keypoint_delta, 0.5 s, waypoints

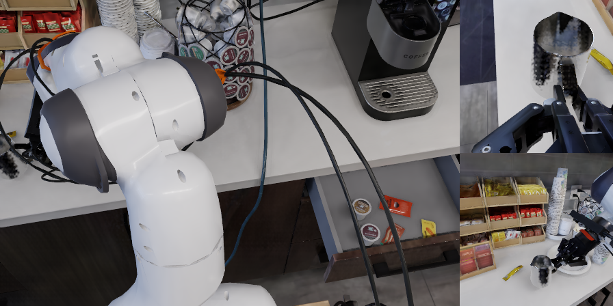R -453 979 656, -79 62 -1, -3 -2 100, 15. Camera 1107, 0 83 55, 100 0 0

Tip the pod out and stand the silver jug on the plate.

R585465491522518490517519460
